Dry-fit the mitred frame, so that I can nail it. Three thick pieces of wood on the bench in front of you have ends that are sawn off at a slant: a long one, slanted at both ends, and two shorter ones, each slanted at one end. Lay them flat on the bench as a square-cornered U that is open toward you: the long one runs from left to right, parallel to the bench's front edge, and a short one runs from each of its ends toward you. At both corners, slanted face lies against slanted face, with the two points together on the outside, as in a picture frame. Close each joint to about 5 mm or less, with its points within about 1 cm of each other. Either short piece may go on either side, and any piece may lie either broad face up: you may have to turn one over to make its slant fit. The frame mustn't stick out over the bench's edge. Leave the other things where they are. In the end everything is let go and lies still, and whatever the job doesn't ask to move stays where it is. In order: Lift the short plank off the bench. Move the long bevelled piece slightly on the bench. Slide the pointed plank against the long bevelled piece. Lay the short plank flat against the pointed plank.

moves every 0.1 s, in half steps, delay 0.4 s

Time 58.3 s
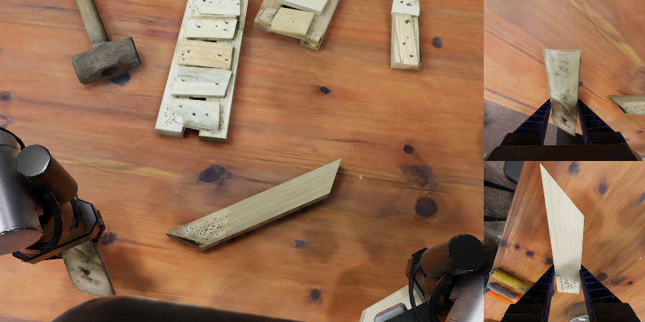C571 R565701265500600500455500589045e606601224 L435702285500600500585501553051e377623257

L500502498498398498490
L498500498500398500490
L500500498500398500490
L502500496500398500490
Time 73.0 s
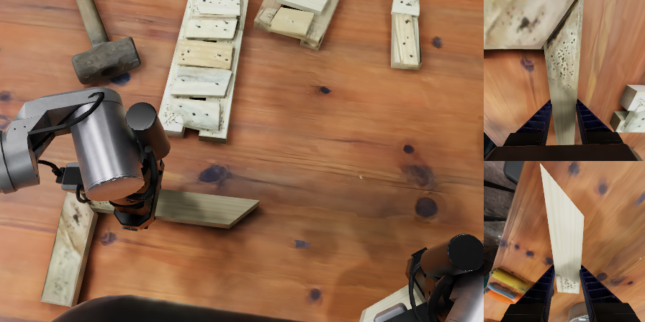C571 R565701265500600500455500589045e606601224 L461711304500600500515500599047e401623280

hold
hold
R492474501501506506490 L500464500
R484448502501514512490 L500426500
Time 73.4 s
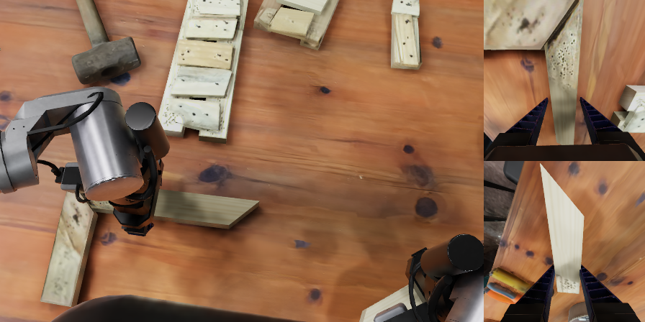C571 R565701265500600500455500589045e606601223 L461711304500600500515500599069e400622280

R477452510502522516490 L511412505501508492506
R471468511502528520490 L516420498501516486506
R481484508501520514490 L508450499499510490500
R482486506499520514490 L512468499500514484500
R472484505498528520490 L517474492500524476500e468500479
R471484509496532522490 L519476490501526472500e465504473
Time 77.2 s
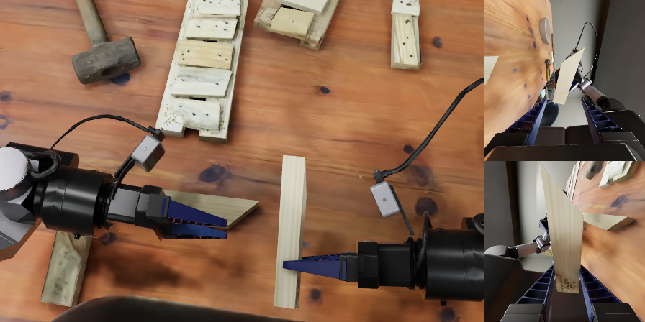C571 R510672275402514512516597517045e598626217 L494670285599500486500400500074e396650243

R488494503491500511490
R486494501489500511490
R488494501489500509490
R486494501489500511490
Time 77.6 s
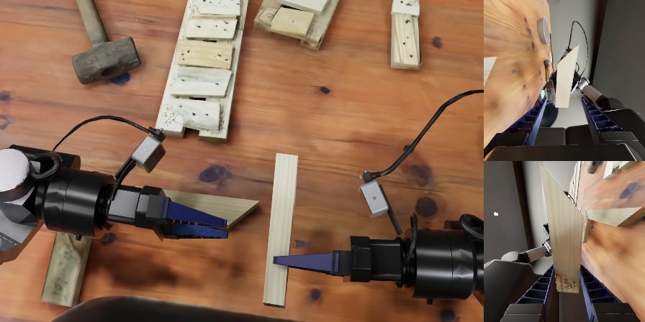C571 R507671275401507512508599508045e595631219 L494670286599500486500400500074e397650243

R490496501491500509490
R494498501496500504490
hold
hold
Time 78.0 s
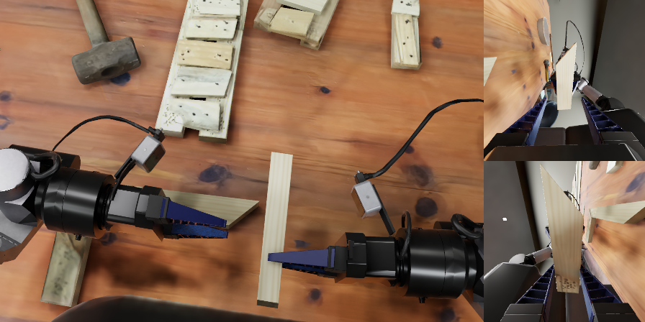C571 R505670276401500512501600501045e593633220 L493670286599500486500400500074e397650243

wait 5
L526498496500496500500
L545496492
L545496486498496500500
L535500493
L531502493
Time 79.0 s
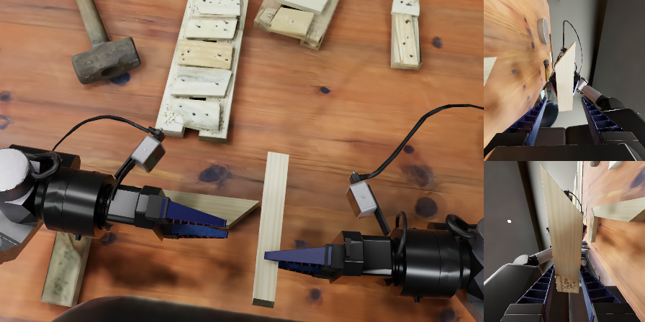C571 R504670276401499512499600499045e592634220 L495670286599500488500400499074e397651242

L529500493
L524498496
L520500496
L516500498
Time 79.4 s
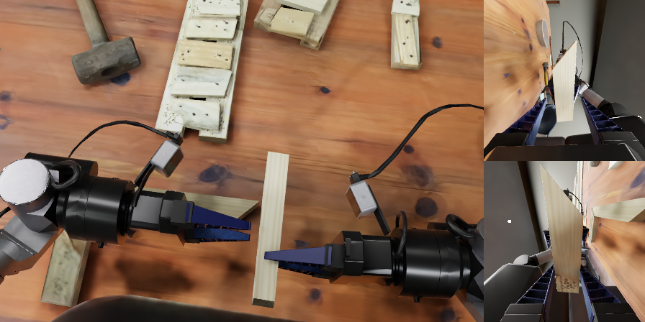C571 R504670276401499512499600499045e592634220 L503670284599500490500400500074e399652241

L514500497
L514500499
L516500496
L514500499
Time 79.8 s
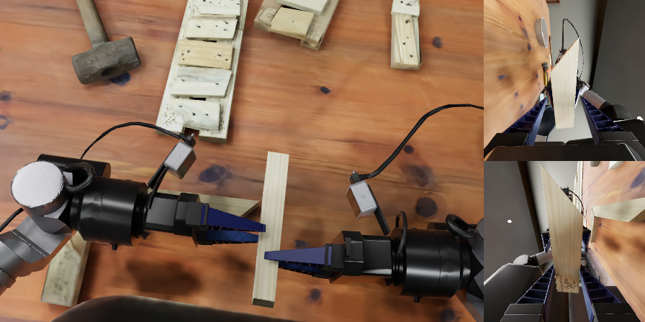C571 R504670276401499512499600499045e592634220 L506669284599500489500400500074e401653242

L510502497500500500460
L504502500500500500460
L502502500500500500460
L502500498500500500460
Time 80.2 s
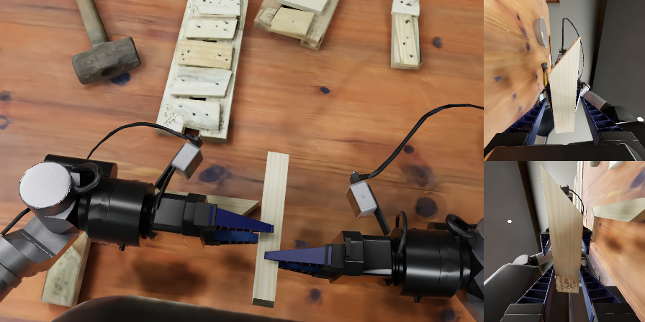C571 R504670276401499512499600499045e592634220 L509669284599500489500400500074e402654242

L502500498500500500460
L502500500500500500460
hold
hold
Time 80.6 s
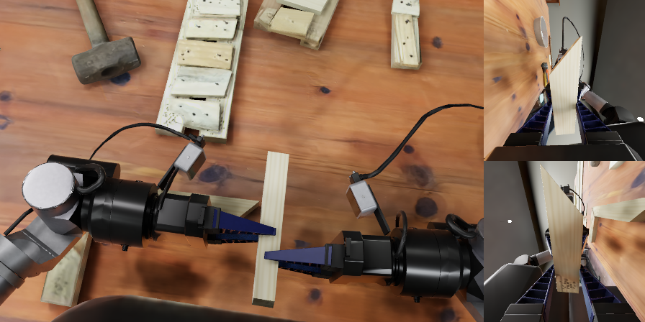C571 R504670276401499512498600499045e592634220 L509670283599500489500400500045e403654242

hold
hold
R500502500500500500524
R500500500500500500524
R500500500500500500521
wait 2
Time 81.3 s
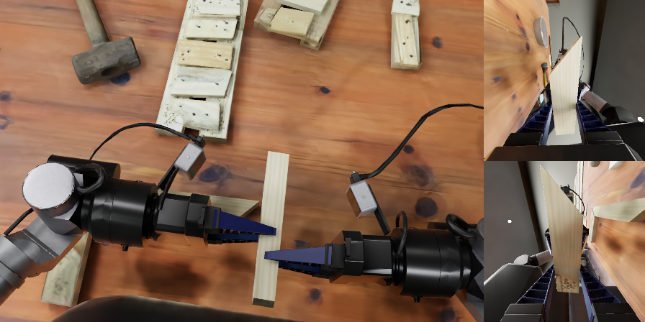C571 R504670276401499512499600499047e592634220 L509670283599500490500400500045e403654242

hold
hold
R530500495
R560502492
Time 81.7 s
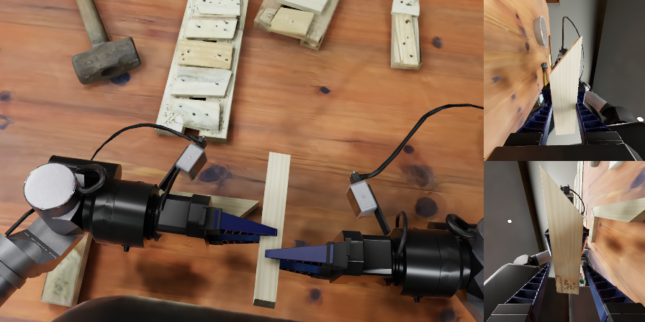C571 R504670276401499512498600499068e592634220 L510670283599500489500400500045e403654242

R562504496
R560504494497502488500
R569504491496500480500
R554502495498500482500
R538500494498500476500 L496510496502500516490
R536502495495500466500 L493518495505500532490
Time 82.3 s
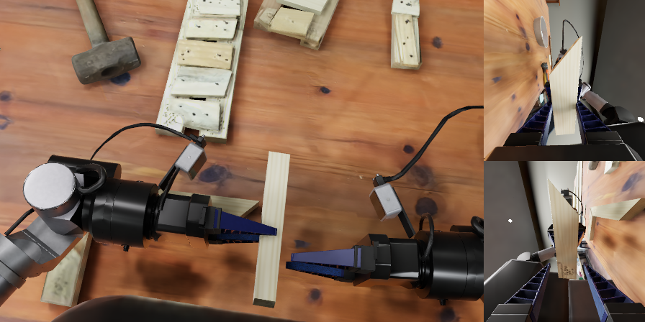C571 R515670274401501512501600498068e595630219 L510670283599500489500400500045e403654242

R538500494496500462500 L495516490507502535490
R531500493496500462500e527432485 L497514488507502535490
R531498493496498462500e521432490 L495516488507502535490
R532498495497498464500 L495514488507504535490
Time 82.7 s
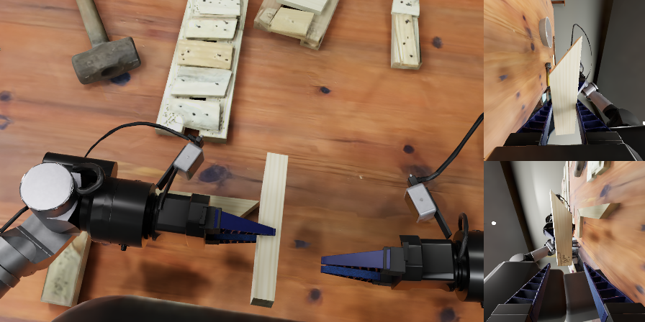C571 R526671273403521512520598495068e601619216 L508672284599512490512401499045e399651244

R532498497496500462500 L495516488507504535490
R531500493496500462500 L497514490507502533490
R531500493496498462500 L497514488505502536490
R531500493496498462500 L495516488505504536490
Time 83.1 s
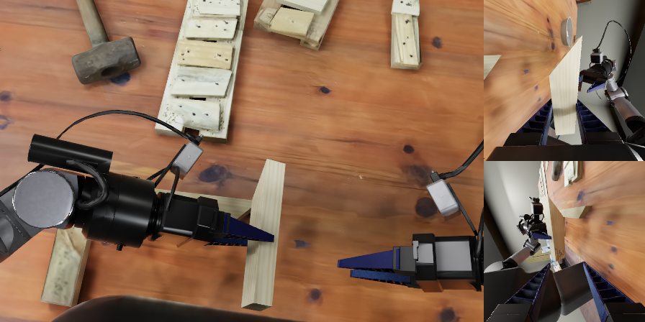C571 R533672272412547511546588492068e606604214 L506677282591539490539408496045e392643251

R532498495496498462500 L495516488507504535490e528490542
R532500495496498462500 L493518489507504535490e536496539
R516498496498498478500 L497514488505504534490
R502496496 L495516490505504536490
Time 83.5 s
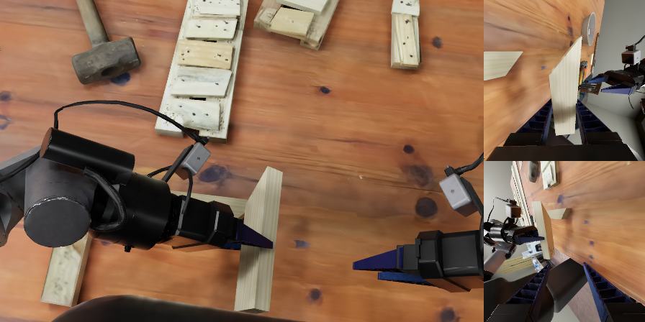C571 R539672271426567509566574489068e608593215 L505680281580560492559420493045e391638260

L495518490505504536490
L495518490505504536490
L493520493506502538490
L493520495506502538490
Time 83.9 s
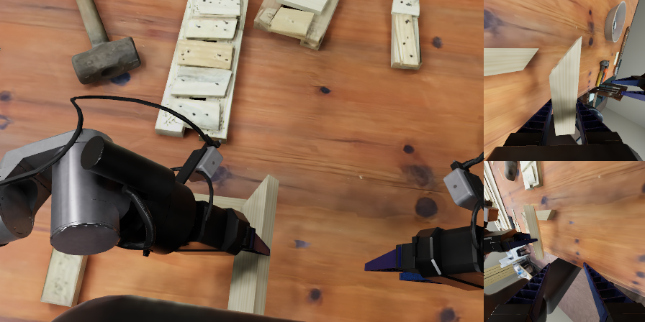C571 R544672271441581507580559489068e608586216 L503685280558581494580442489045e400635270

L493522495506504538490
L491524495504504538490
L491530493503502536490
L489536493504502538490
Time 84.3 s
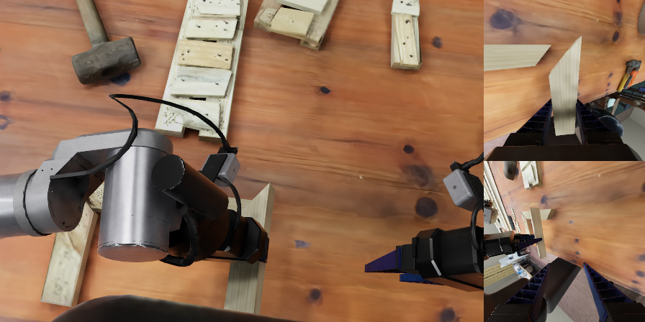C571 R544672271441581507580559489068e608586216 L501689278534594496593465486045e413633278

L493546495504502526490
L498546500503500514490e529484509
L496544496501500508490e515484511
L496534502501502508490
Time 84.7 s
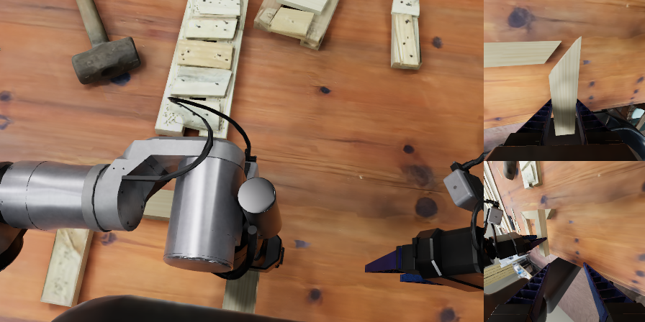C571 R544672271441581507580559489068e608586216 L499695277508600498598492483045e427630283

L498528498
L500522498
L500520498
L500518496e502492504
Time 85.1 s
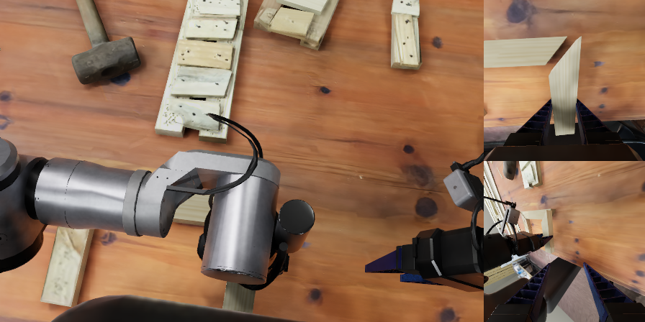C571 R544672271441581507580559489068e608586216 L498702277501600500599499483045e434629284

L500516496e505490506
L498514500
L500514500
L502512498
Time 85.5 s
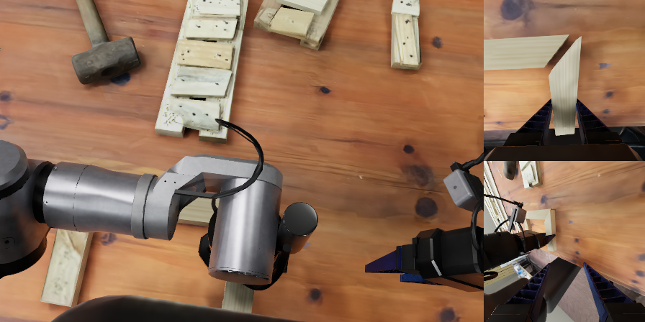C571 R544672271441581507580559489068e608586216 L499707276500600499599500483045e435629283

L500510496
L500506496
L500504498
hold
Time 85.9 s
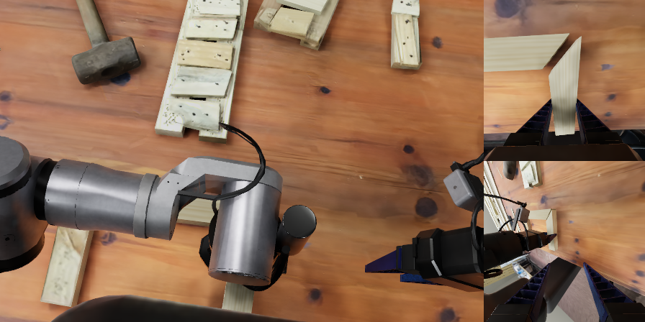C571 R544672271441581507580559489068e608586216 L498709277500600500599500483045e435629284

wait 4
L496504502
L492508505
L489508507
L492506505
L492504505
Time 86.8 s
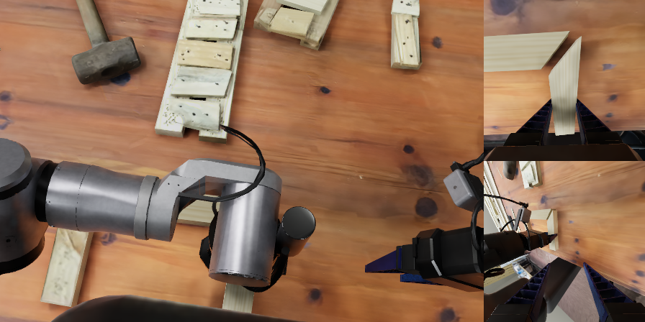C571 R544672271441581507580559489068e608586216 L498710277500600499598500482045e435629283

L493504507
L491504507500498500490
L492504505
L494502505
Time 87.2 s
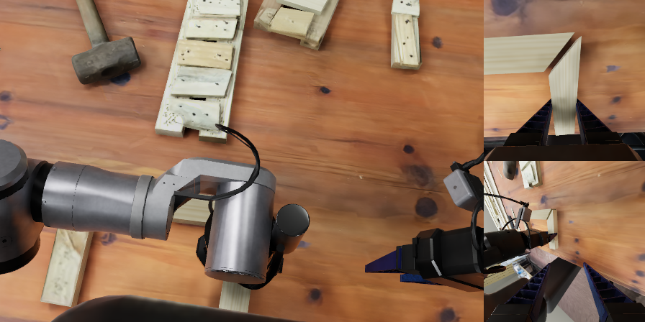C571 R544672271441581507580559489068e608586216 L497711278500600499598500483045e434629283

hold
hold
hold
hold
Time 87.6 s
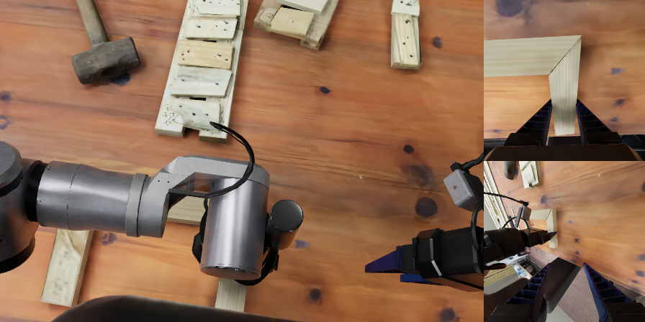C571 R544672271441581507580559489068e608586216 L495712279500600499599500483045e432629283

L498500500500500500524
L498500500500500500524
L500500500500500500521
hold
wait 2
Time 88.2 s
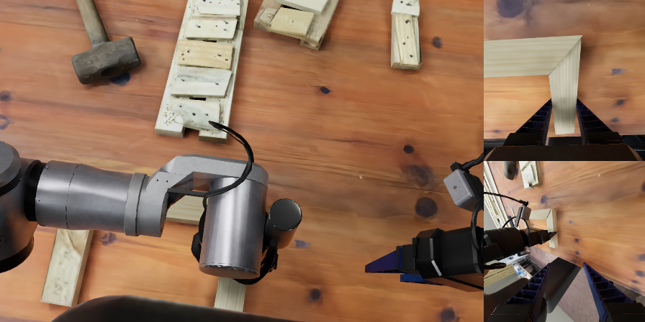C571 R544672271441581507580559489068e608586216 L495712279500600499599500483064e432629283

hold
L500462500
L500424500
L479404508
L454406506
L436436508
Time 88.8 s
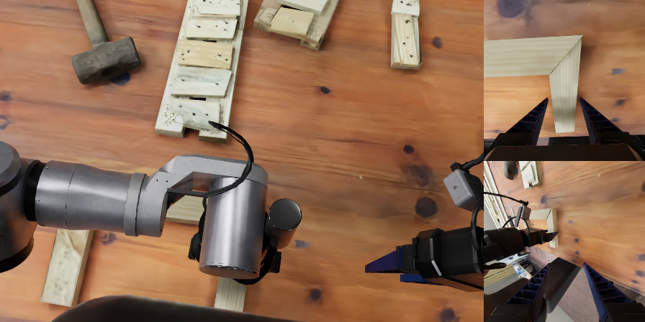C571 R544672271441581507580559489068e608586216 L495709278499600499599501483068e431628284

L436462506
L428476505e432458505
L454484502e454460506
L452486505
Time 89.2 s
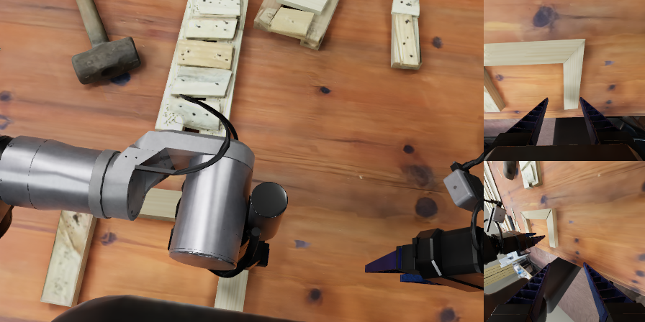C571 R544672271441581507580559489068e608586216 L487692280500600499599500483068e424621288

L442484502
L440484504
L454486502
L476492500
